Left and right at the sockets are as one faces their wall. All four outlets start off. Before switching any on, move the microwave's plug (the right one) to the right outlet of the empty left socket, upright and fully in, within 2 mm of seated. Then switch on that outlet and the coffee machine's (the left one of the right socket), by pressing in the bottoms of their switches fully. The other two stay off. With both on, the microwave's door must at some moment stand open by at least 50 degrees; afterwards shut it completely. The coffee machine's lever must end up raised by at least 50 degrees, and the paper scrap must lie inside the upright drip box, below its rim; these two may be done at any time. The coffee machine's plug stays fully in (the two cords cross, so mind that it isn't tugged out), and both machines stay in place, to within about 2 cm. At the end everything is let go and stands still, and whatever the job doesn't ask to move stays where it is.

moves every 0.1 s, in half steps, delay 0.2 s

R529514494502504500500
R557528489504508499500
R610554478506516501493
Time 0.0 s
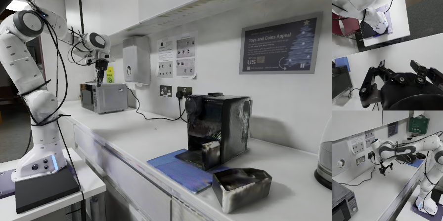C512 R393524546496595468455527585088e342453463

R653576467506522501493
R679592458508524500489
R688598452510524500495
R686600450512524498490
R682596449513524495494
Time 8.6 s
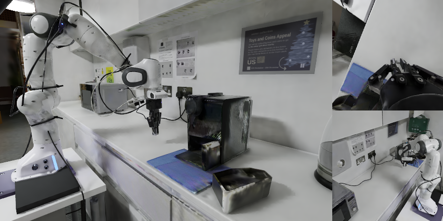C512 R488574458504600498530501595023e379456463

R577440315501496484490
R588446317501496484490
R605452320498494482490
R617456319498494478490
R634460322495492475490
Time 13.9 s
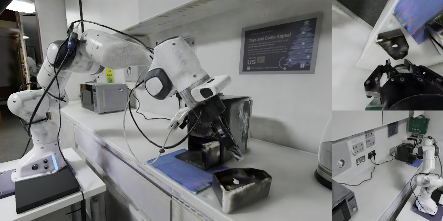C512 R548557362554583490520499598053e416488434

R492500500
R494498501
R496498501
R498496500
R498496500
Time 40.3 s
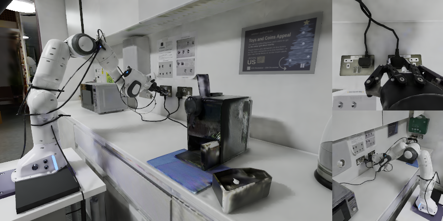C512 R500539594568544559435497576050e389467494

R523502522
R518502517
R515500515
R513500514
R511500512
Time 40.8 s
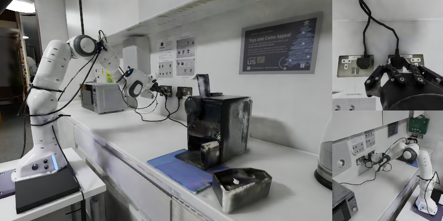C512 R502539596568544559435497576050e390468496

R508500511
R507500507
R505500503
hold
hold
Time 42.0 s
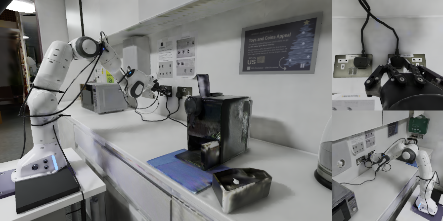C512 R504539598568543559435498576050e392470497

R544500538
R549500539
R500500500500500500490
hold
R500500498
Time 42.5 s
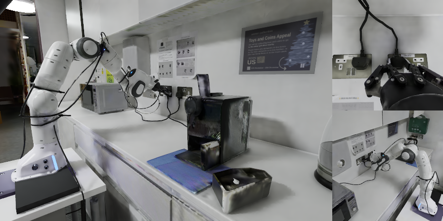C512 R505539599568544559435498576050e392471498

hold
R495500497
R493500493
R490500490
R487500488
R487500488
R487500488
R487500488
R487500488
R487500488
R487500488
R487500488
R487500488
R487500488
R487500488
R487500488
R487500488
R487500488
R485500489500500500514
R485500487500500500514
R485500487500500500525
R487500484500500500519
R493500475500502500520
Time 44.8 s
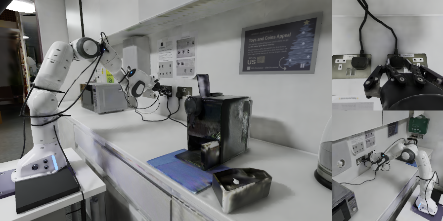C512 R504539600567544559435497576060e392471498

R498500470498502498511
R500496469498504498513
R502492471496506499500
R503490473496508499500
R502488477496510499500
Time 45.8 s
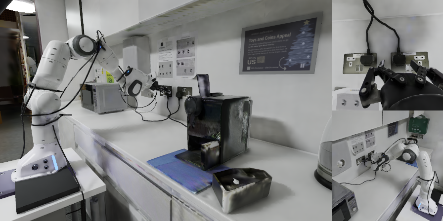C512 R504537594572543555441497580088e387468499

hold
hold
hold
hold
R504502509
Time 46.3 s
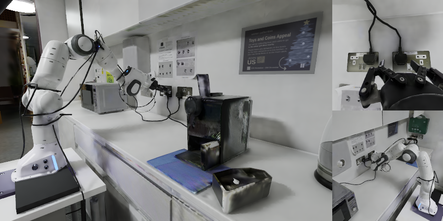C512 R504536593574543552443498582088e385468500

R511500516
R518498521
R527496523
R532498526
R535502530
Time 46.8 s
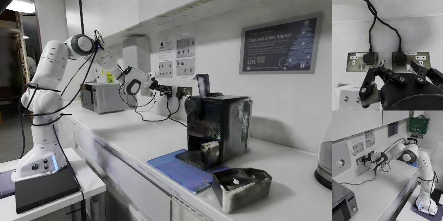C512 R504536593573545552442500582088e384468500

R537506533
R540508535
R533508530
R527506523
R522506518
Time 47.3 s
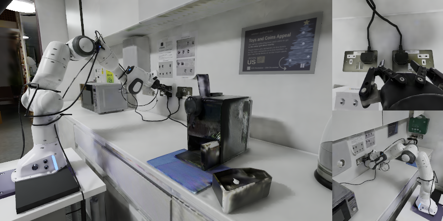C512 R507535596573545552442500582088e385469502

R518506517
R517506515
R515506515
R515506513
R512504510
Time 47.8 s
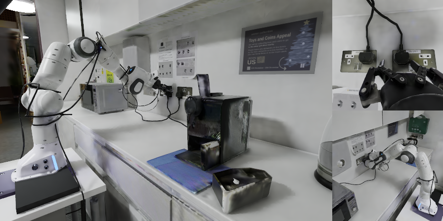C512 R508536597573545552442500582088e386471503

R509502506
R509500504
R500500500
hold
hold
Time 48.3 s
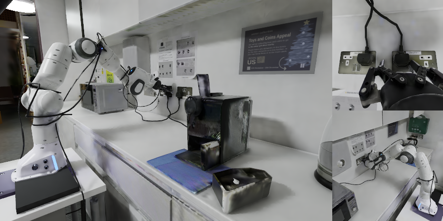C512 R509537598573545552442500582088e387471504

hold
R483498485
R465496470
R451494449
R437488429502498498500
R449486418502492500500
R464484413502488500500
R490484410502484500500
R507486413502484500500
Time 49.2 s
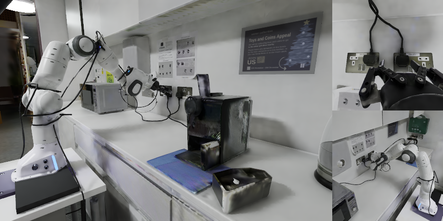C512 R506537592573544552442501581088e387469499

R511488424502484500500
R510490437504482501500
R503492453504482501500
R503494465505484503500
R508496480505486503500
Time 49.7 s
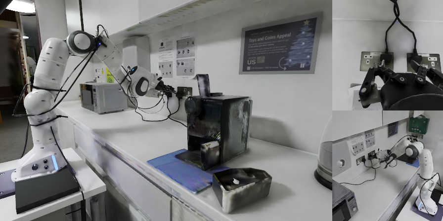C512 R513536577568545558435502576088e395466484

R511496496505488503500
R515498515505492503500
R516500527504494501500
R504500532504494501500
R493498528502494502500
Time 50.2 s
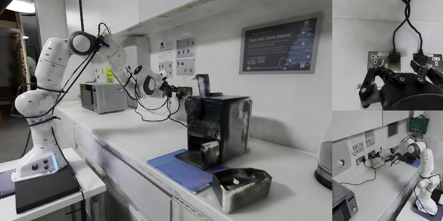C512 R518536571565545561431502572088e401468475

R486496521502494502500
R484494513
R482494510
R483496506
R484496503
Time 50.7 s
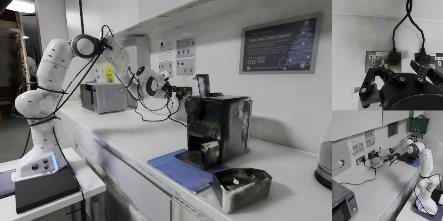C512 R520536574564544563430501571088e404470476

R490498500
R491498498
R493500497
R494500499
R496500499
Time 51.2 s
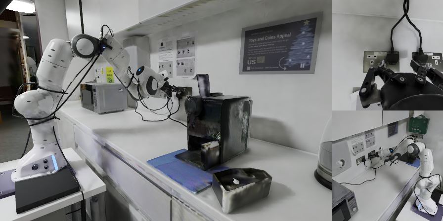C512 R518536575563544564429500570088e404470475

R495500497
R495500497
R495500497
R495500497
R497500496
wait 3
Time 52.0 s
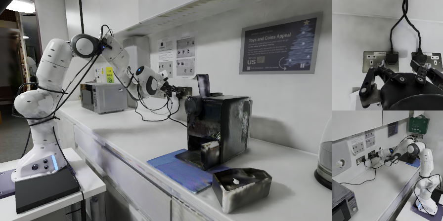C512 R518536575563544564429500570088e404470475

R509500502
R514500509
R519500514
R524496520
R530496527
R533498532
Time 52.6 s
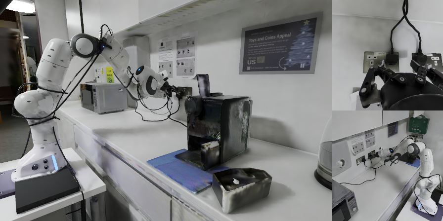C512 R518536574563545563429500571088e404470475

R534500536
R537504540
R537504540
R537506542
R532504536
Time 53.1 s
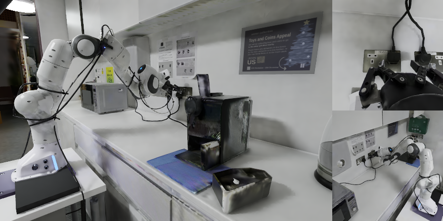C512 R521535576564545562430500571088e405471475

R524504530
R521506524
R516506521
R516506521
R515504522
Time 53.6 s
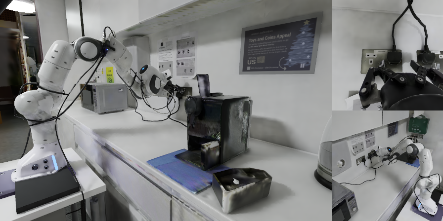C512 R523535578564545563430499571088e407473476

R514504520
R511504514
R508502509
R506500509
R506500509
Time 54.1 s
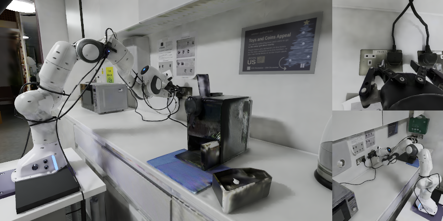C512 R524536580563545563430499571088e408474476

R506500509
R506500509
R506498509
R506498509
R506498509
R506500509
R506498509
R489498494
R469496478
R441496461
R413496444
R365500450499496506493
R327502461498494513493
R290508481496492521486
R268514494495492524492
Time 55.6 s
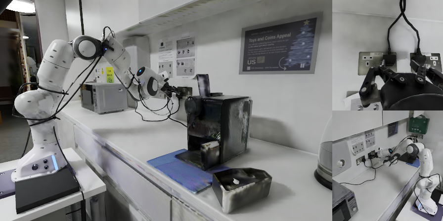C512 R515537578561544566427498568084e404470475

R261520499492492522486
R261526499489492518493
R265528500484494513485
R274528501481494508492
R278530504478496502485
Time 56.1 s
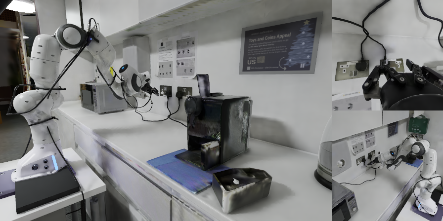C512 R476540586547553571421490560064e386460475

R283530507475498499492
R289530508474498495485
R296530508474500491492
R304530509477500488486
R310530510479498488492
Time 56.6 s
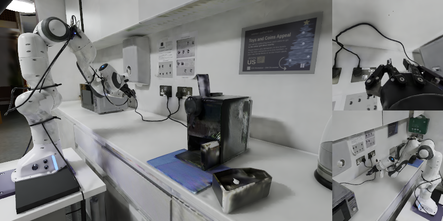C512 R434546597537563568414495551043e363454478

R314532511483498487486
R321532514485498489492
R324532519492496491486
R327532523496494493492
R330532526504492497487
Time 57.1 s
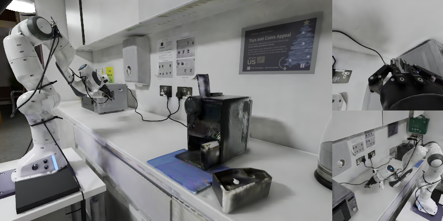C512 R392552606533569564409504542023e340455478

R333530532510492498493
R356528533512494500489
R374524533516494501495
R412518528515496501493
R439516522515498501500
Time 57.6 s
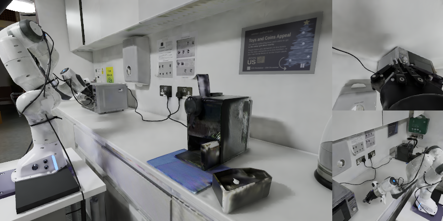C512 R353558614524569569405502531005e325459479

R478510515510502500500
R504506509508506498500
R519502504508506498500
R523502504506506499500
R523504502506506501500
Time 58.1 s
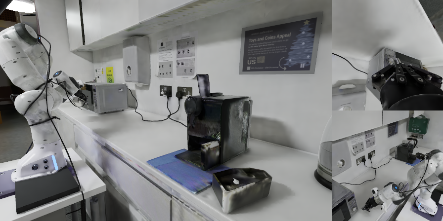C512 R340560617520566572404501526000e317463480

R520504500506506499500
R518504498506506499500
R511506496504504499500
R507506495
R503504495
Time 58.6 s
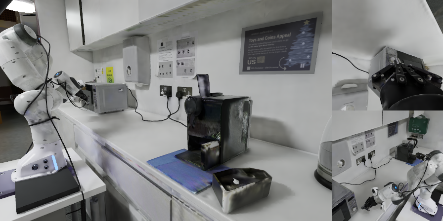C512 R342559618521565573404500528000e316464481

hold
hold
hold
hold
R499510506
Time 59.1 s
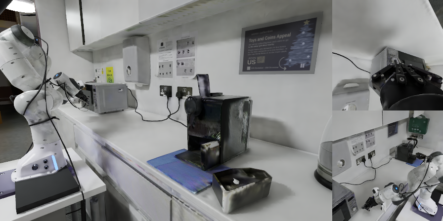C512 R343560617523564573404500529000e313466482

R500522512
R501546526
R502562540
R505572554
R506578562
R511564563
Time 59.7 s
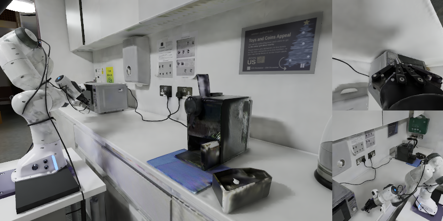C512 R343568619521565573404499529000e313468488

R515548562
R518524560
R519504555
R519490553
R518486551
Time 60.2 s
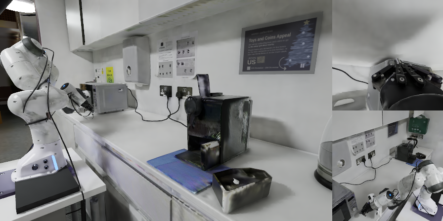C512 R348580626523566572405500530000e310477501

R516484548
R513484544502494498500
R509482537502494498500
R509478533503496495500
R508476529503496495500
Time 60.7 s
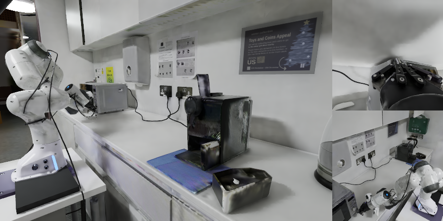C512 R351582631523566572405499531000e313479506

R506476527503496495500
R506476527503496495500
R506476527503496495500
R507478525
R507478525
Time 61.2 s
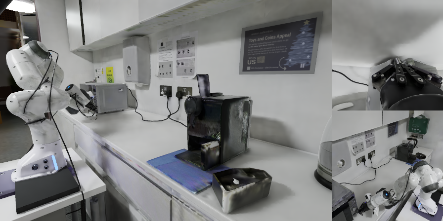C512 R352582632522565572405499530000e313479507

R508482521
R509486515
R505492507
R505494503
R505496503
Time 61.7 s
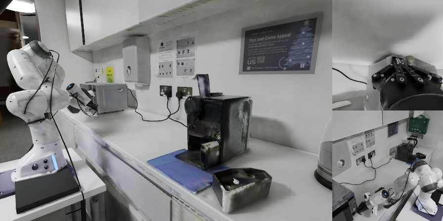C512 R352580635522564573404500528000e314479508

R505496503
R505496503
R505496503
R505496503
R505496503
R505496503
R505496503
R505496503
R494492489
R485488476
R466482454
R451478430
R443458422493500497514
R445440421488500492500
R447406431480502484505
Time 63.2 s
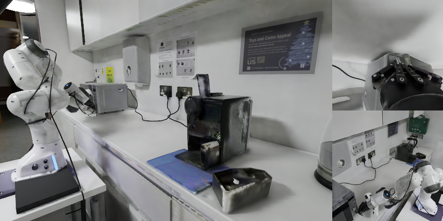C512 R348576633522563575404502526002e311478503

R447382439473500475500
R447360451466492474500
R447358460461484477507
R455368470456472486513
R461384477452464493511
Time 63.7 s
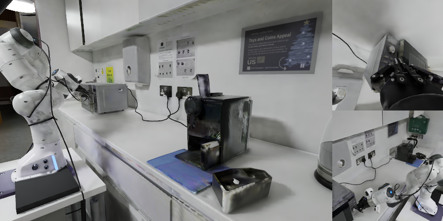C512 R340547630534561572406521527009e312468483

R464410495448450504512
R462436512445440511508
R460480533441432520516
R457514548440426526509
R453552548441426532514
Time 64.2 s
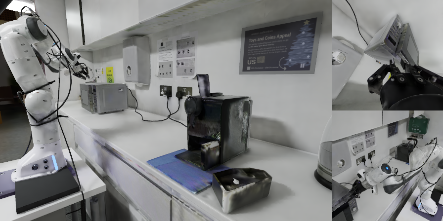C512 R339508633526568569405532503030e336456475

R450578547444430536506
R444598538448438537510
R438606529452444536500
R430602516459452531507
R426594507464458526500
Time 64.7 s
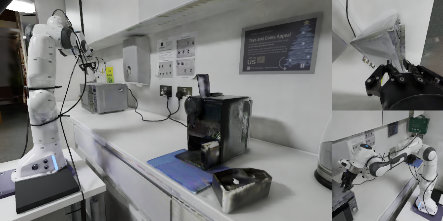C512 R343502644498584555408519467047e360457490

R424584495471466518500
R424578487476474513500
R426578478479478508500
R429578473479482506500
R433580471478482504500
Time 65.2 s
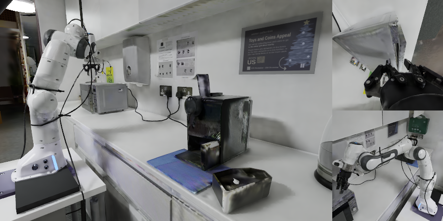C512 R342504649482587547412506454052e371464501

R435580472478482504500
R445570478485486505500
R465550487491492504500
R488528492495496503500
R501508496
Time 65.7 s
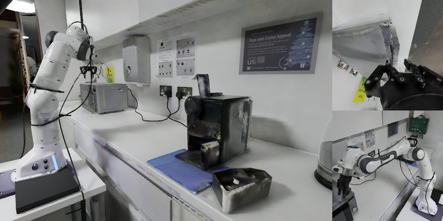C512 R334512646477590538415501447052e372466504

R505496497
R504492497
R504492497
R504492497
R504492497
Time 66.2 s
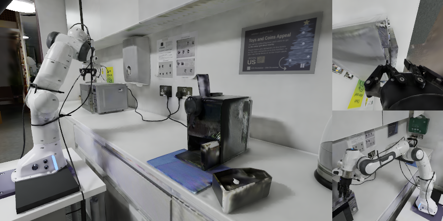C512 R333515646475590536416499446052e372467505

R504496497
R504498497
R504502497
R504504497
R502504498
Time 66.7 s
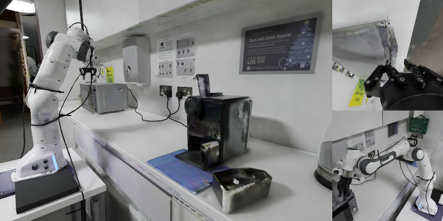C512 R333514646476590537416500446052e372466505

R500504498
R500504498
hold
hold
hold
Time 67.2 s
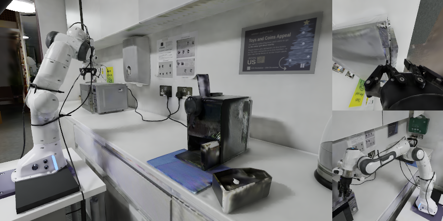C512 R334514646476590537416499446052e372466504

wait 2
R500520502
R503542504
R503556505
R502562508
R498558509
